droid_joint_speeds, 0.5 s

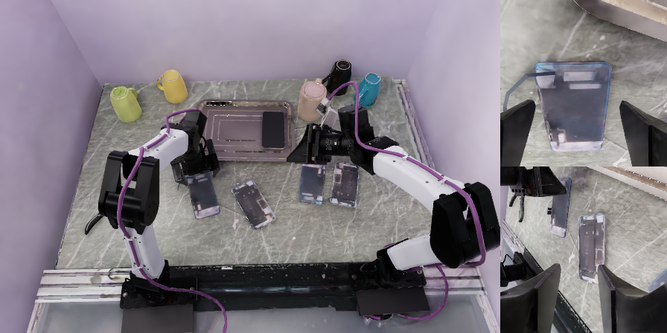R joints 19 80 51 -11 -35 30, 299 -85 167, 41 75 -52, 29 -65 -70, 39. L joints -17 107 71 -42 -5 -29, 334 198 35, 22 2 -97, 22 -98 3, 85. Camera -187 61 965, 51 -2 -86, -7 -100 -2

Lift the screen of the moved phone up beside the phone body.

[0.00, 0.00, 0.00, 0.00, 0.00, 0.00, 0.53, 0.00, 0.08, 0.01, 0.00, 0.00, 0.00, 0.00]
